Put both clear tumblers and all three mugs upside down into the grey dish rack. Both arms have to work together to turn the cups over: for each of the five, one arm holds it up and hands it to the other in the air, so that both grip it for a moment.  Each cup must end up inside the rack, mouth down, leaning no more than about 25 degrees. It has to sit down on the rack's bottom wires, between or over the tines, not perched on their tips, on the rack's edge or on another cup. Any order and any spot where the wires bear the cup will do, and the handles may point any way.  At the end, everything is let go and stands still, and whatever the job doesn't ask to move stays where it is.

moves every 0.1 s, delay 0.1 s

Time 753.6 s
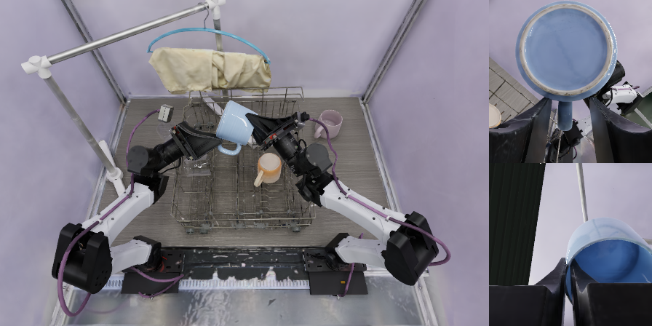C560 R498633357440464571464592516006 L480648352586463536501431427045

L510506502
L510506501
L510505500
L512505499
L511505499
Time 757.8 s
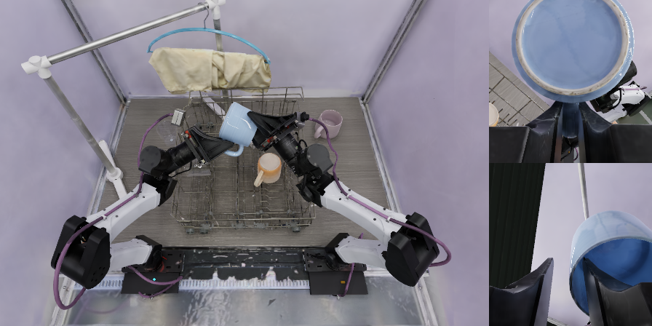C560 R499633356439463570464592516036 L487652352586466537502429429015

R537518492498500498500 L499493498503500499490
R526519492498498497500 L500493497503501499490
R525522497496498492500 L502497500504501502490
R522529501494497486500 L503501503505502504490
R518533505492497485500 L504502504504502505490
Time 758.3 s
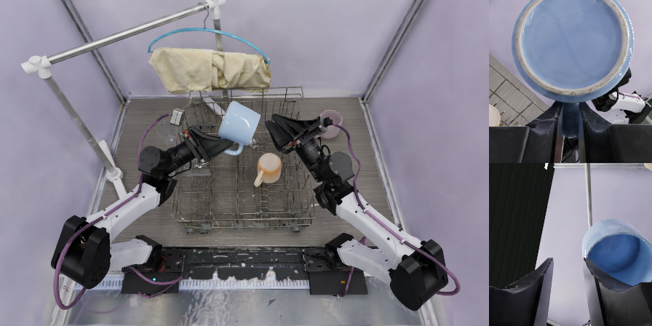C560 R514634355443463573466592520036 L487652353586465537503431428015

R518538509491498481500 L508508510505504510490
R513542510490497477500 L512513513506505514490
R514546514488497472500 L516521518507507519490
R519541515489499471500 L518530521507508524490
R518533512491498471500 L519536522507508527490
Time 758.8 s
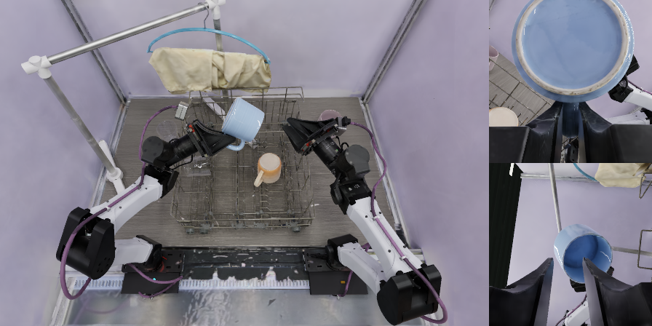C560 R525644359441480578484598512036 L488653357589469534508438422015

R518532511492497471500 L519539522507509528490
R519538514491497471506 L518541521507509529490
R522541516490498471506 L518542520507510529490
R523542518490498471505 L517544518506510529490
R524541519491498471500 L516544516506510529490
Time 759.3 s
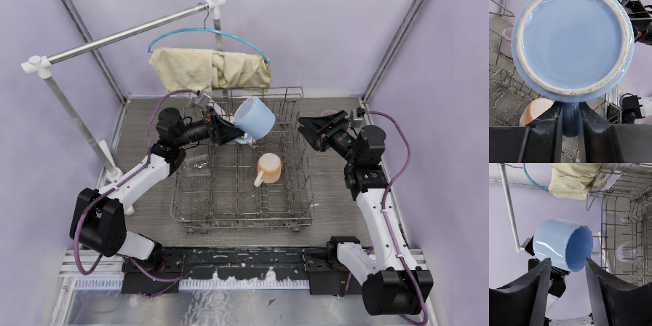C560 R537655367442510581519598502042 L494662370596495528523455414015

R516530511494497478500 L512537506502510522490
R517528512495497479500 L514536502502511521490
R519528514494498478500 L514535502502511521490
R517522514496498482500 L514527501502510518490
R520525518495500481500 L514529503503511518490
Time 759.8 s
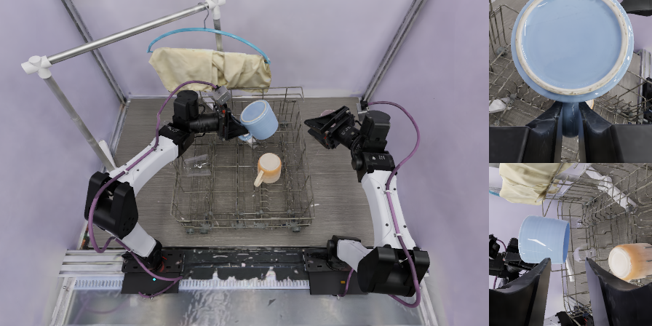C560 R546665373448532579544589493042 L498673380595519525530470409015

R523529520495501479500 L513532503503512519490
R522524520495501481500 L513528502502512516490
R526526523495502480500 L513531503502512517490
R528528524495502479500 L512534502501513517490
R525525522496502480500 L512529500500513515490
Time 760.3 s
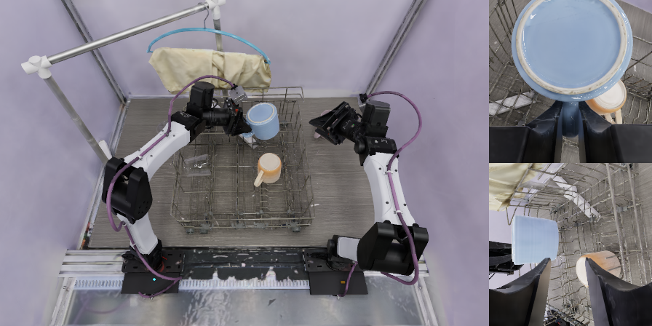C560 R554674380457547577561578487042 L501682388590537523530485406015

R527526524495502479500 L513528500500513514490
R529527525495503478500 L511529497499513513490
R527523523496502480500 L511523494498513510490
R529526525495503479500 L511521493498513509490
R530528525494503478500 L511519491497512508490
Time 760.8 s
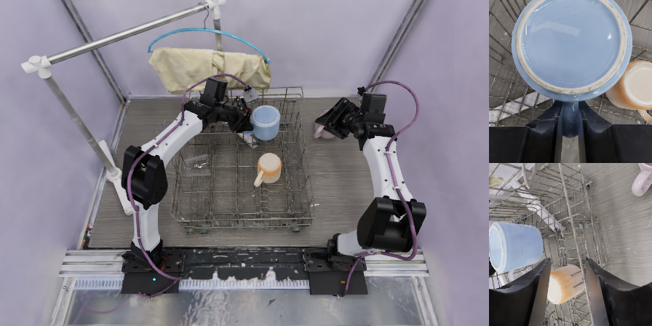C560 R563683388471559575576562481042 L503691397583551520526497403015

R528523523495502480500 L511515489497511506490
R529525524495502479500 L511509484495510503490
R530526524494502478500 L510505479494509501490
R527522523495502480500 L509501478493508499490
R528525525495503479500 L510499479493508498490
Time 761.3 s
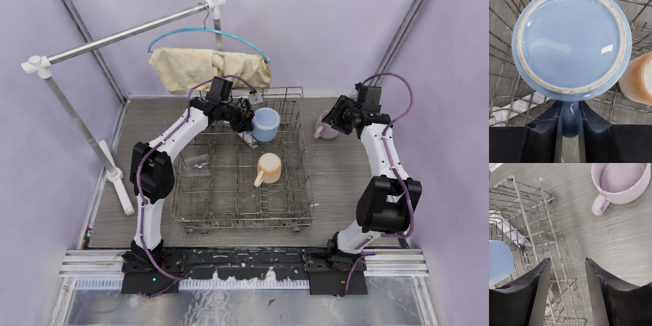C560 R573692397487569571587542475042 L503696400579558519522502402015

R529526525494503478500 L511498479493508497490
R526522523495502480500 L511498479492508497490
R526523526495502479500 L511499480493507497490
R526524525495502479500 L509500482493507497490
R523520524496502480500 L507501486494506497490
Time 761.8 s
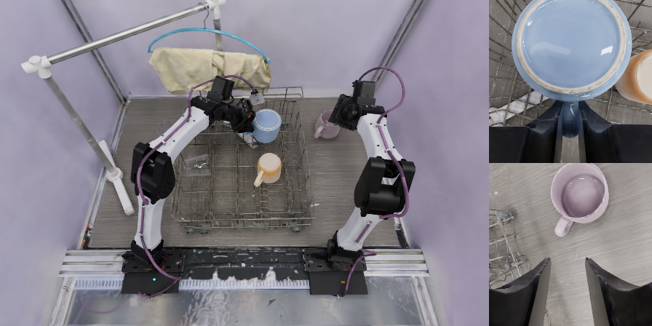C560 R583702405505575566593521470042 L504695397579559516520501402015

R522519524496502481500 L504500491496504497490
R520515522497501483500 L503499496498502497490
R518510522498501484500 L501498498
R515509519499501486500
R510505514500501489500
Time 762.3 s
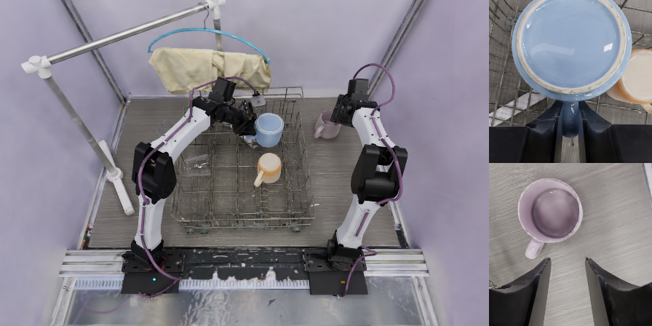C560 R591709411520577561595502468042 L506695394581558510515496401015

R507504513500500491500
R506503513500500492500
R506504515500500492500 L498501501
R506506514500500492500 L498501500
R505507513500500492500 L498500500
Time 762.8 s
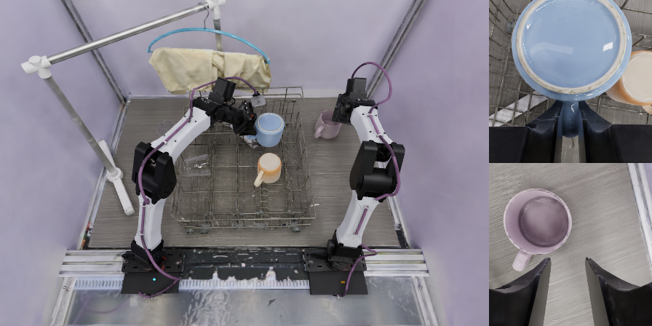C560 R595711413526576560594494467042 L506696395582557510515496401015

R505506513500500492500 L498497500
R504504513500500493500 L498496501
R502501512501500495500 L498496500
R500500509501500496500 L498496500
R499500508501500497500 L499497500
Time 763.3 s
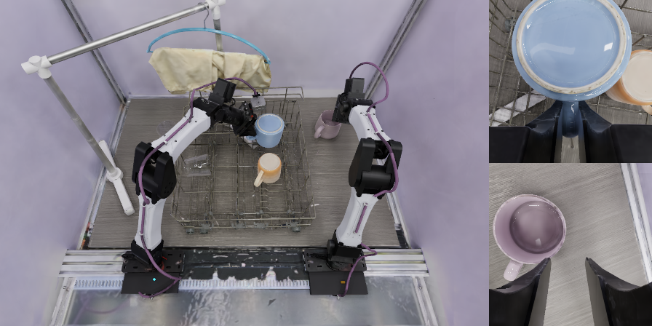C560 R596713415529575559594489467042 L506696394582557510515495401015

R499500508501500497500 L499496500
R499500508501500497500 L499496500
R499500506 L499496500
R499501504 L499496500
L500496500
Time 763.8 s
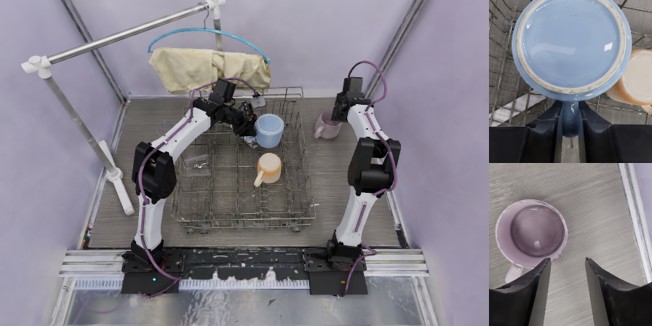C560 R596713417531574559594487468042 L506696394582557510515495401015

L500497500
L499497500
L499498501
hold
hold
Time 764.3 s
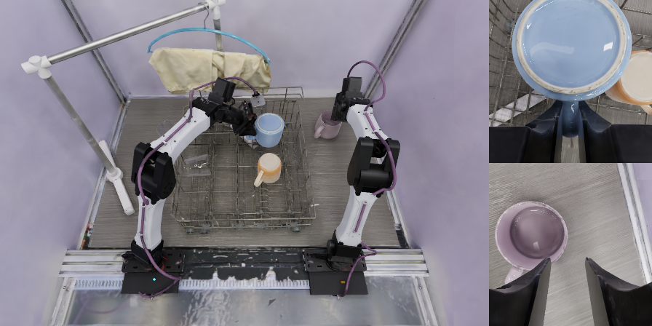C560 R596713417531574559594486467042 L506695394582557510515496401015

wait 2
R502507505 L499511500
R504515510 L499522500
R507525516 L499533500
R508532518 L500538502
R508531517 L501535504
R509526517 L503531506
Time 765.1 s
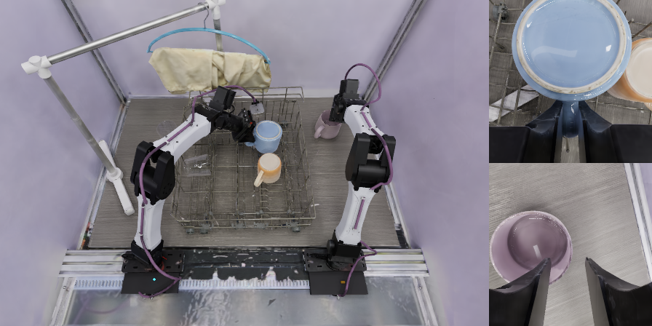C560 R597721421531575559594486468042 L505705392581558509515493401015

R510518515 L503529507503500499490
R510512514503500501500 L503528507
R508506509503500501500 L503528507
R505502505 L502530505
R503499502 L502531504
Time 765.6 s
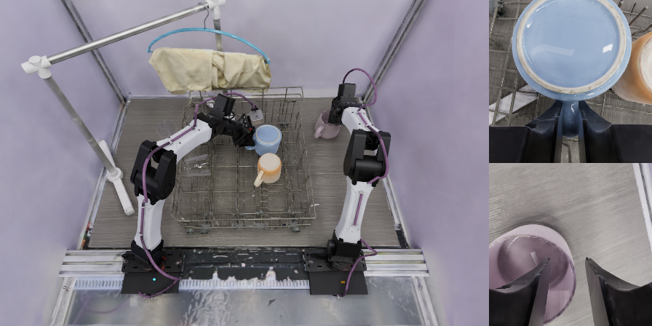C560 R599728426532574559593485467042 L505711393582556510515497401015

R502499501 L501532503
R502500500501500501460 L501528503
R502501500500500501460 L501526503
R502501499500500501472 L500526503497500502524
R501502499500500501495 L500526502497500502524
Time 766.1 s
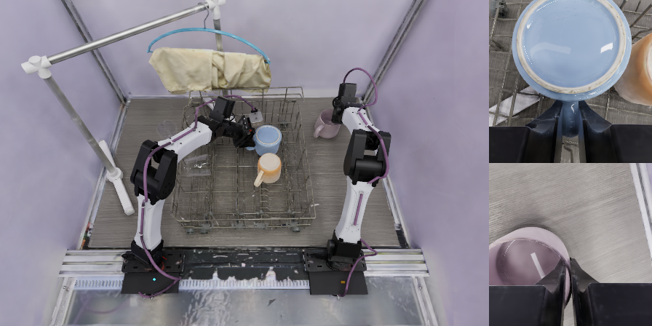C560 R599728427532573560593486467007 L506713394583555512515499401016

R501502499500500501494 L500527501496500503521
R501502499500500501494 L498530497494500504500
R501493498 L492523494492500505500
R501485498 L487507493494499505500
R500470495502500501494 L483480492496500503500
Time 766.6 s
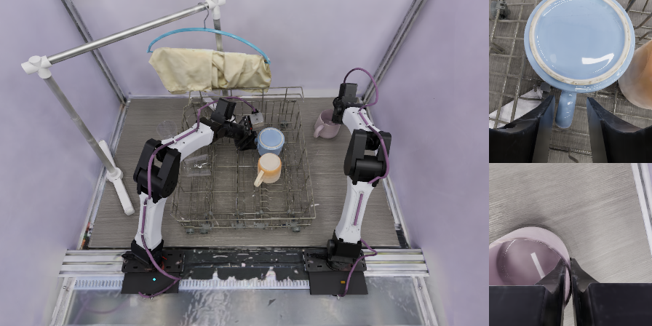C560 R599728427531574560594487468007 L507716395583555511515499401038

R499454492504500502494 L480459493498500502500
R496434488509499503495 L477437493
R493413485514499504495 L475418492
R493416491516499503495 L482428491
R493428497515500502495 L488449488
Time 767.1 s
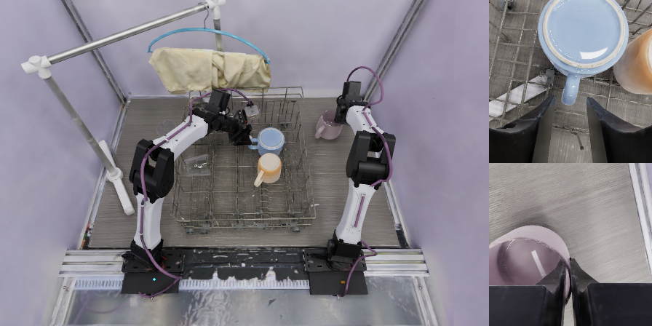C560 R600721422529575559594488468006 L501705396582556511516496401038

R490428496518499505495 L484456482494500498500
R485427490520498508495 L478453481488498496500
R482422487522497511495 L477448483486496493500
R485424493522498508495 L481455486489496493500
R485419498525498509495 L484463481487496493500
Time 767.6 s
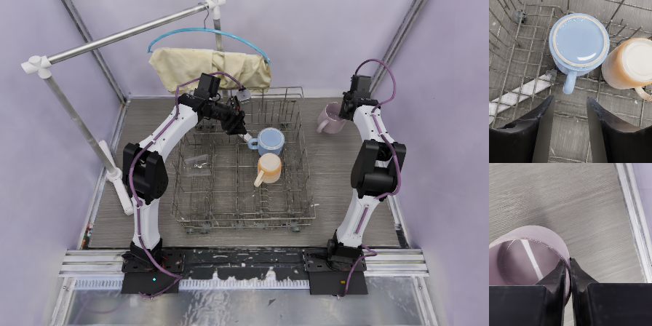C560 R597706417525570567595496469006 L496690396584553511518491402038

R484426498525498509495 L488467479486496492500
R479431494525497512495 L488463479484495490500
R476427492526497513495 L486456480485494488500
R475424494527496513495 L483456482486494488500
R480431500525497510495 L488463483490496491506
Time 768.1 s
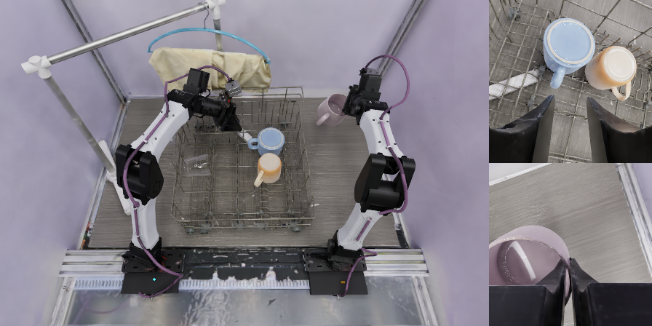C560 R593692414518561577595510470006 L491684394588546509523473406038

R475432500526496511495 L490467482488497491506
R469434497526496512495 L491471482486496490505
R465436493525495513495 L489471483485495489500
R458432491527494514495 L487469483485494489500
R463435497525494511495 L490472486490496491500
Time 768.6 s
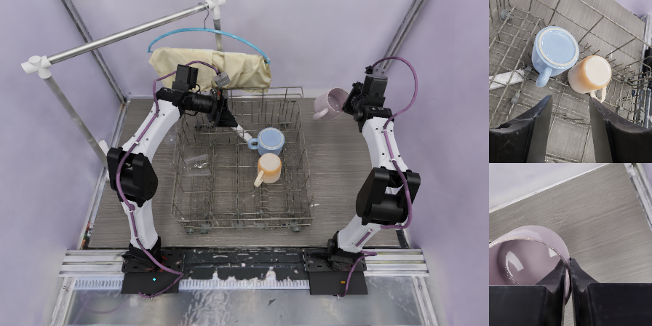C560 R587683411511552585593524473006 L488677392592537509525457413043

R458435496526493512495 L492471485490496491500
R456436496526493513495 L492473485489496490500
R451440492526493515495 L490474485487495490500
R446438489527492516495 L488472487486495489500
R457440493524493513495 L491475489491496492500
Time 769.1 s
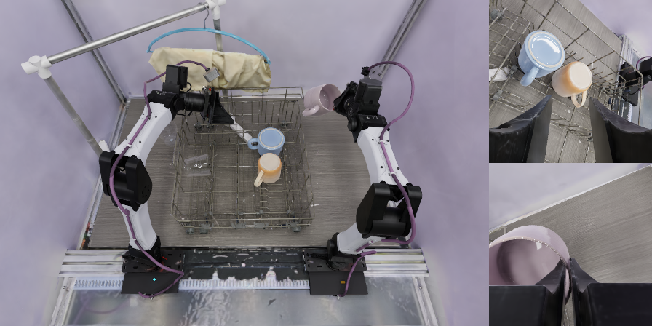C560 R575677408503541591591537481006 L484671390595529511526443422043

R458438493525494514495 L493475487490496491500
R470441496523496512495 L496480487493498493500
R464444492523495513495 L494478487491497492500
R457444489524494515495 L492475489490496491500
R449442487525494517495 L490474489488494490500
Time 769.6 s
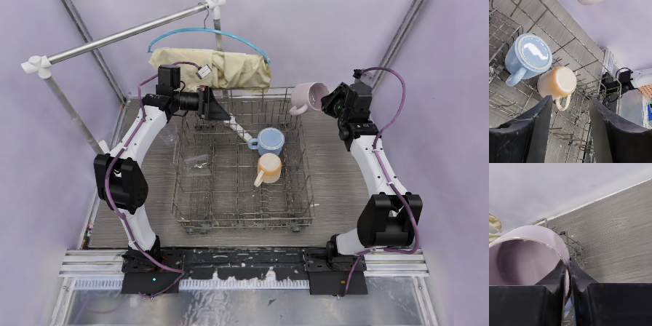C560 R563672406494532595588547490006 L483667389597521512524432431043

R459442489524495515495 L491477489491495492500
R460440489524496516495 L492476490491495492500
R463439489525497518495 L492475490491495491500
R458441486525497520495 L491475490488494490500
R465443487523497518495 L492478491491495492500
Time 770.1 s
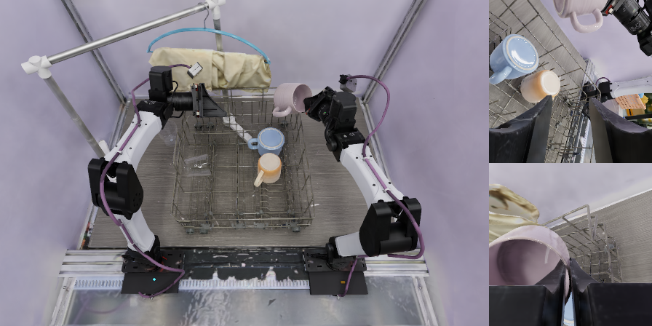C560 R547670403484522596582557501006 L480663388598513516520421442043

R463442486523496519495 L492476492491495492500
R464440486524497521495 L492475491491495491500
R459439484524497523495 L491476490488494490500
R467441485522498520495 L492479491491495492500
R465441485522496521495 L492477493491494492500
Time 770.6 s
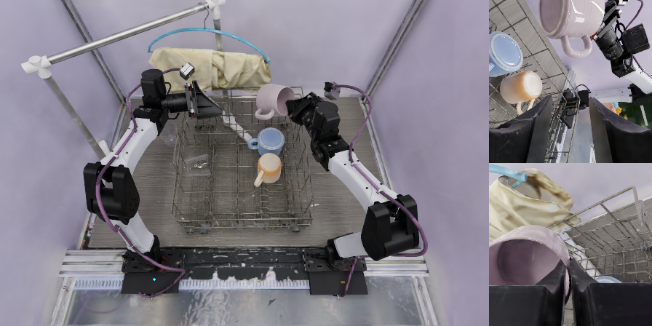C560 R531669400476512596575566511006 L477659386598506520515412455043

R466443486522497523495 L492476493491494491500
R462448485521497525495 L490476492488493490500
R469453488519497522495 L492479494491493492500
R467456487518496522495 L491477494490492492500
R472457488517497523495 L492477495490492491500
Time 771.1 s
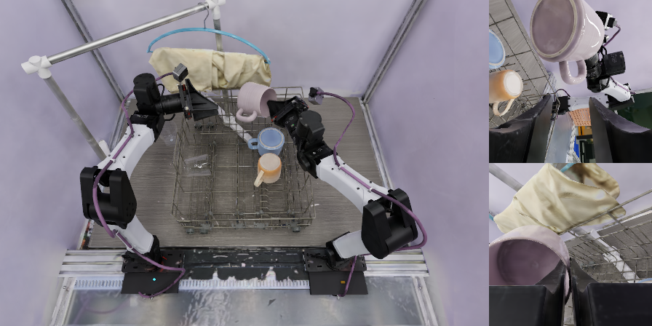C560 R516664396469498595565573523006 L475654385597499524507406467043

R473455487517498524495 L491478496489491491500
R478455487516498522495 L492481498492491493500
R481455486515497521495 L492482499492491493500
R487455488515498520495 L492483500493491493500
R489456488514499519495 L492485500493491494500
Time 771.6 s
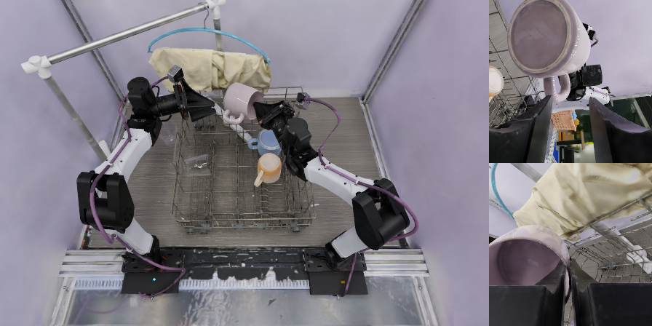C560 R505664395466490593556578529006 L473650383596495528501402478043

R489459488513498518495 L493485501493491494500
R490460487512498517495 L493486501494491495500
R492460487512498517495 L494487501495492495500
R496459489511499516495 L493487501495491495500
R499460489511499515495 L492486501494491494500
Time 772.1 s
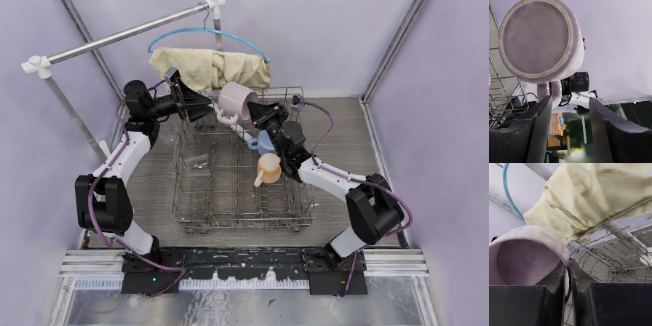C560 R501663394465485593552579532006 L472647382595492531497401485043

R501460490510499514495 L491486501493490494500
R501460490510499514495 L493487502495491495500
R501461490510499514495 L494489502497492496500
R501462490510499514495 L496491503498493497500
R501463490510499513495 L496494503499493498500
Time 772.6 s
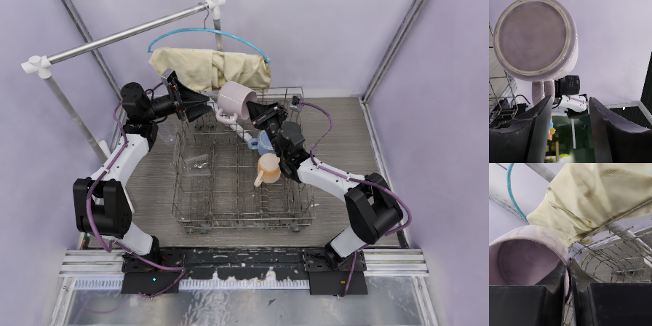C560 R500662394466483593549581533006 L470645382593490534492401492043

R502467491509499510495 L496494503499493499500
R503473493507500507495 L496494503500494499500
R504480495506500505495 L496494502500495499500
R503485497504500503495 L497497502499496499500
R502488497503500502495 L499501502498497500500
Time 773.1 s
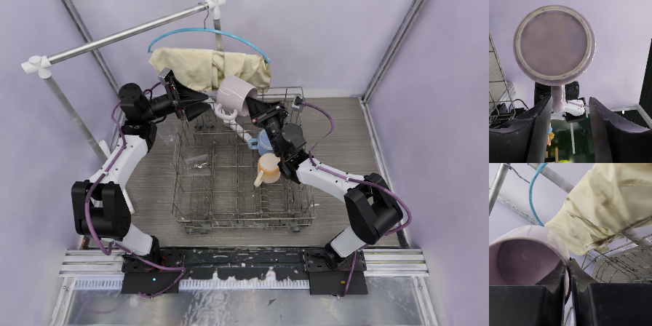C560 R499655393467474591542582538006 L470643382592488538492401490043

R502493498 L500503502
R501495498 L500503502
R501497499 L501502500
hold
hold
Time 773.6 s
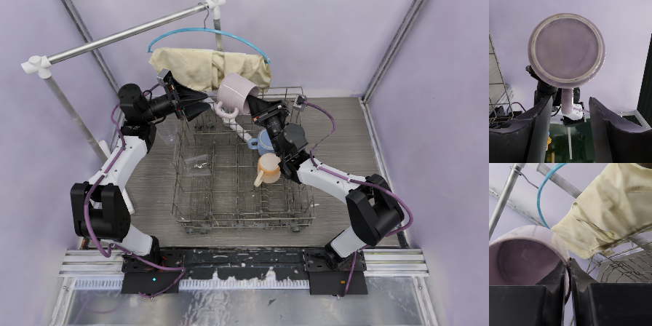C560 R500653392468472590540582540006 L469643382591489541491401493043

R499502501
R499502501
R499502501
R499502501
R499502501
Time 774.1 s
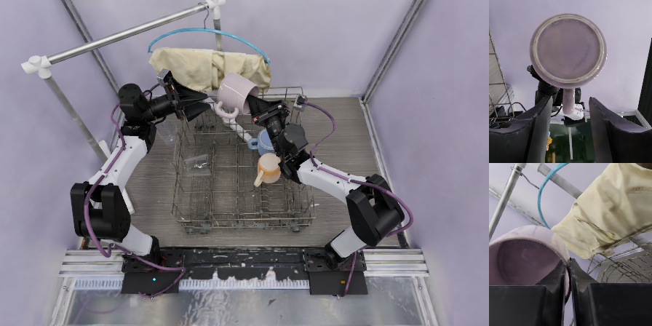C560 R500653392468471590540582540006 L469644382591489541492401493043

R499502501
R499502501
R499502501
R499502501 L509500499500503501500
L517501499500505503500
L526501496499505503500
L531499494500504502500
L529501495
L523501499
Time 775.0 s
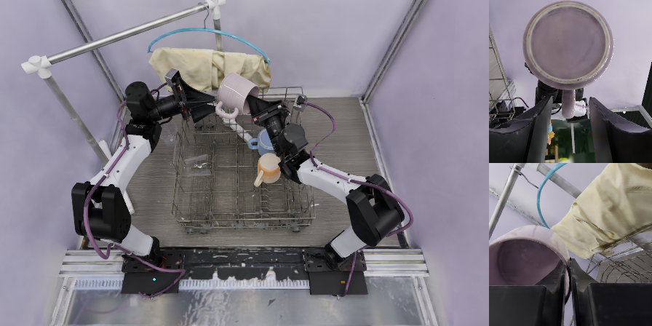C560 R500653392468472590540582540006 L476644380593491536494400493043

L518500500
L515499500
L514499499
L510498500
L509498499
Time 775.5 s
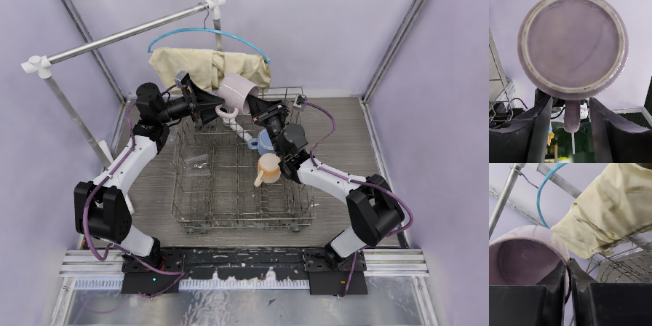C560 R500653392468472590541582540006 L482645379593492536494400493043

L510498498
L511498497
L511498496
L508497497
L505498498
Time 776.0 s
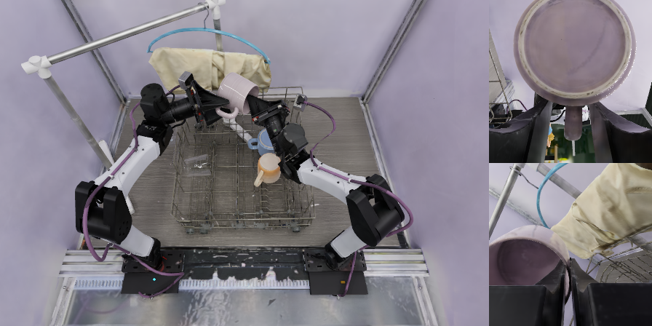C560 R500653392468472591541582540006 L484645378593492536495400493043

L504497498
L504497498
L503497498500499500460
L503497498500500500460
L503498498500500500470
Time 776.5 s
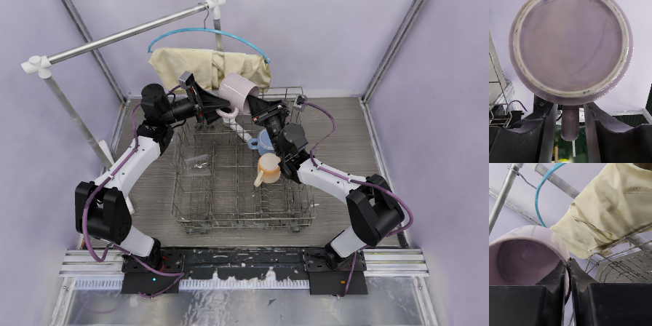C560 R500653392469473591541582539006 L485644378593492537495400493023

L502499500499500500486
L502499500499500500486
L502499500499500500486
L502500500
L502499500
L502500500
L502499500
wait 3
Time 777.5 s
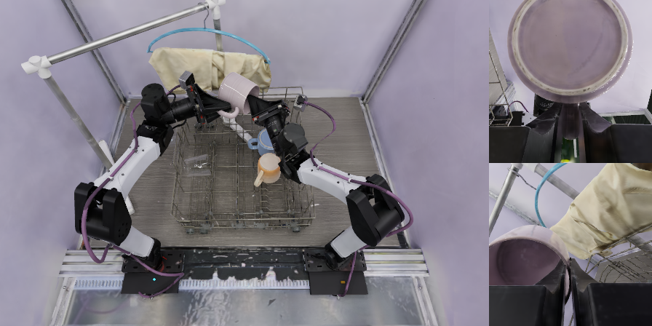C560 R500653392469473591541583539006 L485644378593493537495400492015

hold
hold
R499499499500499499531
R499500499500499499531
R498501499500499499526
R498509501497500497500 L496497501503500499490
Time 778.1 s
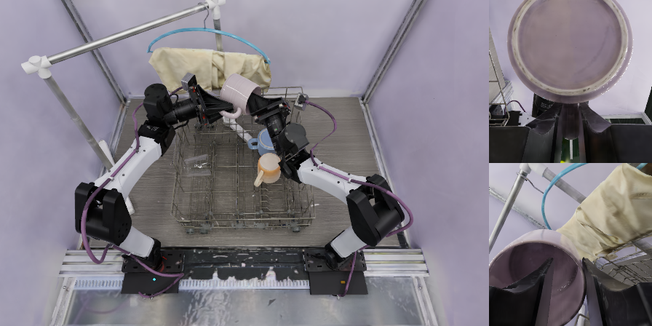C560 R501650392469469590539582542036 L487645378592494538495400496015

R498509501497500497500 L495497500504501499490
R498509501497500497500 L495497500504501499490
R498509501497500498500 L496497500504501500490
R498509501497500498500 L497497500504501500490
R499509501497500498500 L498497500504501500490
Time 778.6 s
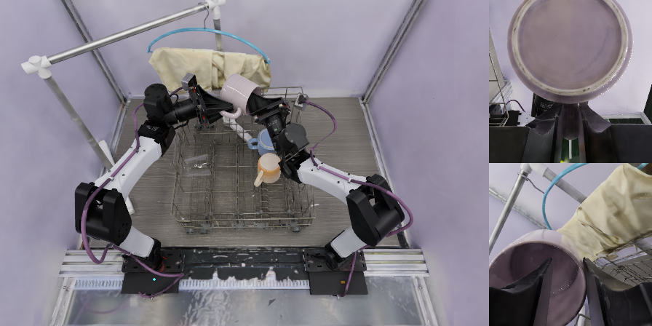C560 R500650392469469590539582542037 L487645378593494537495400497015

R508509497497500498500 L498497500504500500490
R516509492497500498500 L499497500504500500490
R529510485497500497500 L499497500503499500490
R539513479497500497500 L499498502
R537514484496501498500 L499499504
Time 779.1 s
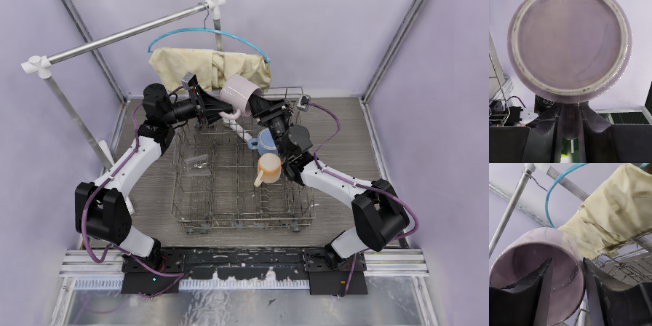C560 R503649388467469589539582543037 L486644376594493534495400494015

R537520487494500496500 L500502502502498501490
R536530490491498494500 L502505499504499502490
R541544492488498491500 L503508495505500503490
R544548493486497490540 L505513491507502505490
R541549492485496490540 L506517488508503507490
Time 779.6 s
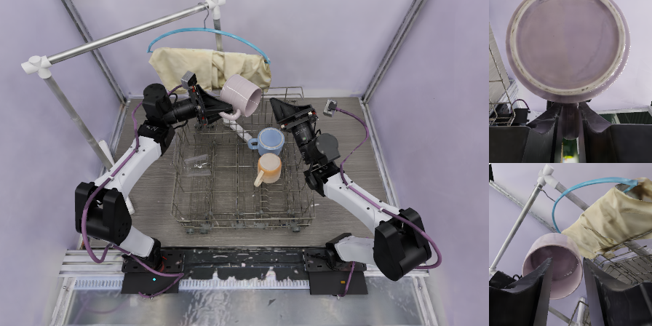C560 R520646381466467588539580545042 L486645377593493535497401490015

R539550492483494489540 L509517484509504508490
R525548496484495491514 L509513484507504506490
R525550496483494492510 L510515479508506507490
R527553495482494492500 L510517476510506509490
R536556493481494491500 L511519473512507510490
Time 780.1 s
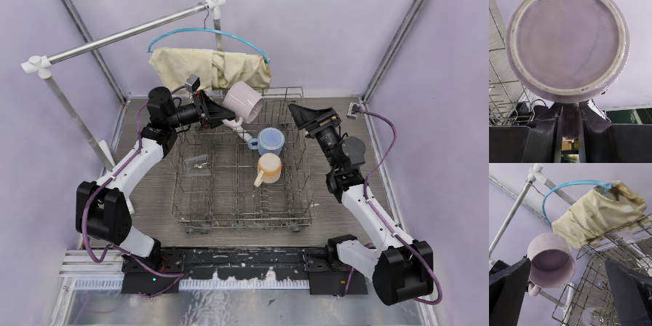C560 R534650376459474587543579543088 L488652375595497532504402479015

R530547495484497494500 L509513475510506508490
R527545492485495494500 L510513472512507509490
R527547492484493495500 L510514469514508510490
R531548493484495495500 L509513469514507510490
R535546493484496495500 L511519465516509512490
